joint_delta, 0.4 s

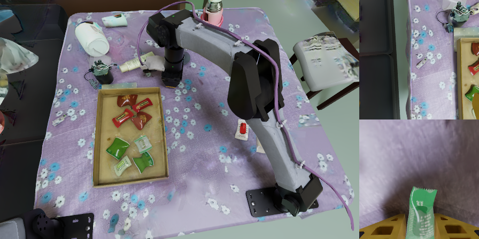R joints 32 148 134 -71 0 -45, 440 -40 13, 7 4 -100, 97 -23 6, 19. L joints 12 78 102 -85 6 11, 275 347 319, 49 -1 -87, -2 -100 0, 93. Camera 29 12 559, 41 -10 -90, -13 -99 5

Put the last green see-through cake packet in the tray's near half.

R500463469526499500498
